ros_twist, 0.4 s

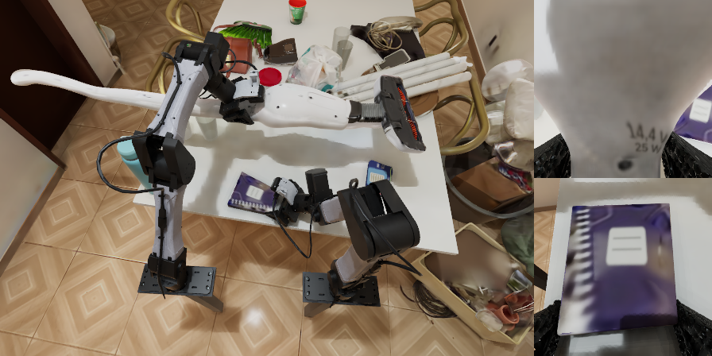R 250 -33 17, 26 78 -56, 95 -32 -1, 90. L 437 44 228, 10 -58 -81, -99 5 -16, 68. Camera -138 -39 838, 50 3 -86, 5 -100 -1

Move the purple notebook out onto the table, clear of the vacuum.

right_twist: {linear: {x: -0.003, y: 0.004, z: 0.002}, angular: {x: 0.01, y: -0.02, z: 0.02}}
right_gripper: {position: 0.094}
left_twist: {linear: {x: 0.000, y: 0.000, z: 0.000}, angular: {x: 0.00, y: 0.01, z: 0.00}}
left_gripper: {position: 0.027}
